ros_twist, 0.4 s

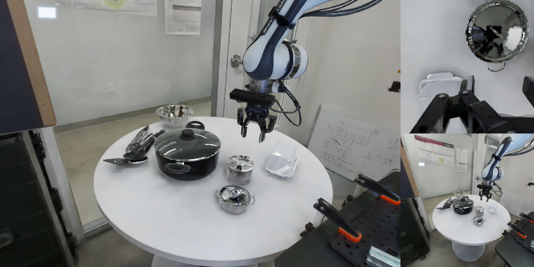R 522 -8 147, -5 10 -99, 95 31 -2, 58. Camera 37 552 518, 74 -51 -45, -56 -83 3

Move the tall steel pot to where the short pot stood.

twist: {linear: {x: 0.013, y: -0.010, z: -0.015}, angular: {x: 0.00, y: 0.01, z: 0.11}}
gripper: {position: 0.058}
